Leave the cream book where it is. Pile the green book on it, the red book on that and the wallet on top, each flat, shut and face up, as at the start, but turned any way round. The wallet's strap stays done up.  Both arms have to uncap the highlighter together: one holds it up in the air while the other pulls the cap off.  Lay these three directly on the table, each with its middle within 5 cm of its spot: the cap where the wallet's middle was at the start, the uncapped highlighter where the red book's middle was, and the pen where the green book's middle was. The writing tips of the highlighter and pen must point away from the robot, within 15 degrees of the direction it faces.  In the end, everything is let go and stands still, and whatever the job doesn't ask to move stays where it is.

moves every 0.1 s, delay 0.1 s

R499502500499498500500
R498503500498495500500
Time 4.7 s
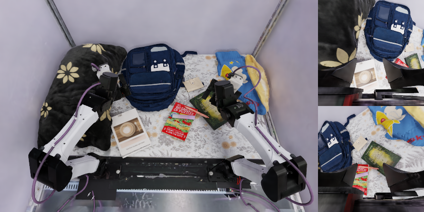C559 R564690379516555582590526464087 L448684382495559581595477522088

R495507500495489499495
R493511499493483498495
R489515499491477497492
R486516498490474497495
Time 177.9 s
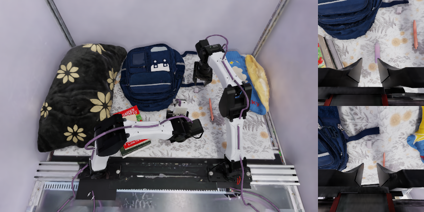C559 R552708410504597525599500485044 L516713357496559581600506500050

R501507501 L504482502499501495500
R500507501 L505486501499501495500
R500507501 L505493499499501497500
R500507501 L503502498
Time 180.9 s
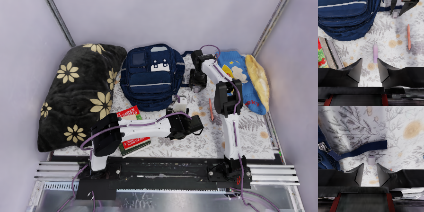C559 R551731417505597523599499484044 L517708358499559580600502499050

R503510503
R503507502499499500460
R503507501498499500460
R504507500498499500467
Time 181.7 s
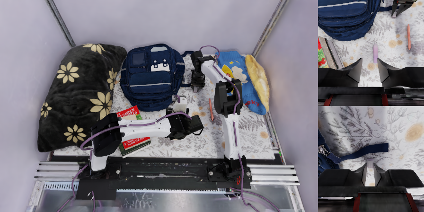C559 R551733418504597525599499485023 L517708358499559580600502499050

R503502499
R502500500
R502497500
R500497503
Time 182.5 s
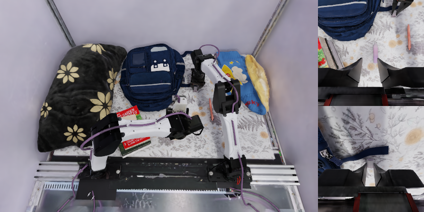C559 R550733420504597523599500485023 L517708358499559580600502499050

R498501501
R498502500
R498503499
R498503499
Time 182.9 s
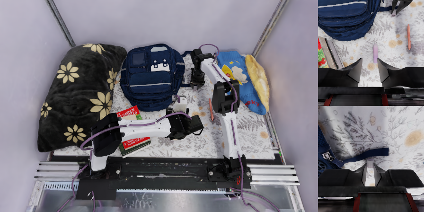C559 R550733421504597523599500485023 L517708358499559580600502499050

R498503499
R498503499500501500520
R498503499500501500520
R499503499500501500519
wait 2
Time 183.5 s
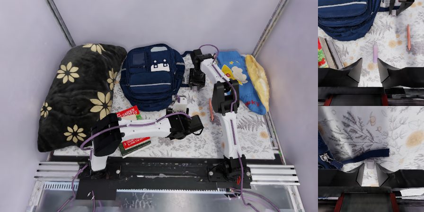C559 R550734421504597523599499485041 L517708358499559581600502499050

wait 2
R500495499
R500491499
R500475498
R500460497
R500443489
R500431480
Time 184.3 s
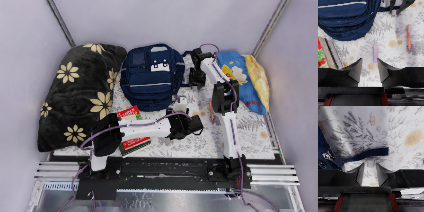C559 R550731422504597523599499485041 L517708358499559581600502499050

R501438472
R500436471
R498440481505501501500
R497450486505501501500
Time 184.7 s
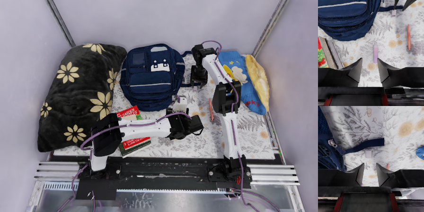C559 R551722417505598519599498485041 L517708358499559581600502499050

R496464489504500500500
R496474490
R496476491
R496476492
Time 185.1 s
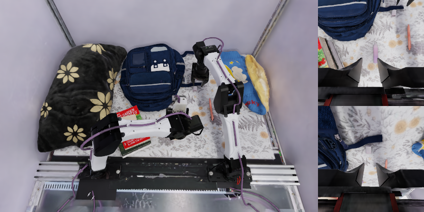C559 R551717416504598521599499485041 L517708358499559581600502499050

R497476493503501500500
R498477497504501501500
R500484499503501501500
R501493501
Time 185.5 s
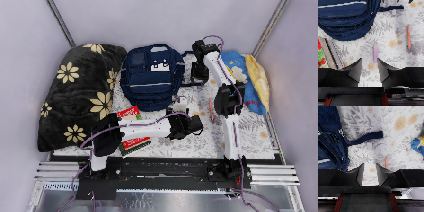C559 R550712414504597523599499485041 L517708358499559581600502499050

R501502502
R501506502
R501506503
R501506503
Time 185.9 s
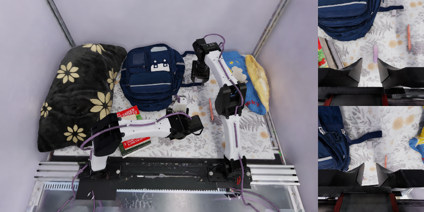C559 R550710413504597523599499484041 L517708358499559581600502499050

R501506503
R501506503
R501505503
R501505503
R500505503
R500504502
R499502501
hold
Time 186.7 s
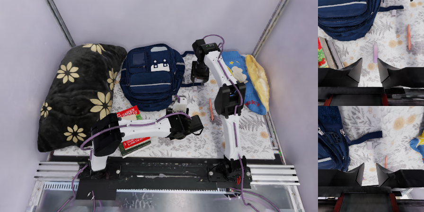C559 R550711414504597523599499484041 L517708358499559581600502499050

hold
hold
hold
hold
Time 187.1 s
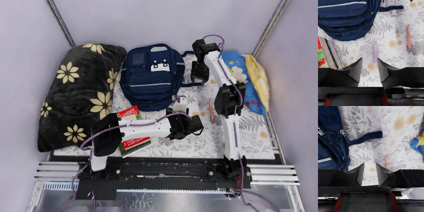C559 R550712414504597523599499484041 L517708358499559581600502499050

hold
hold
hold
hold
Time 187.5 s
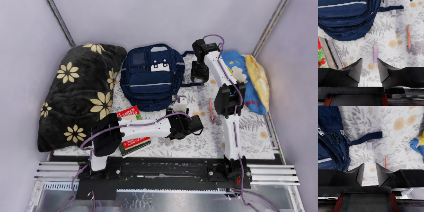C559 R550711414504597523599499484041 L517708358499559581600502499050

hold
hold
hold
hold
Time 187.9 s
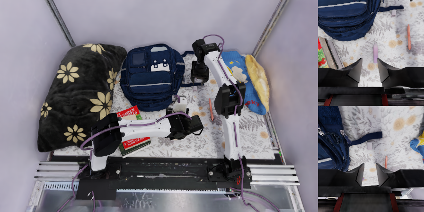C559 R550711414504597523599499484041 L517708358499559581600502499050

done
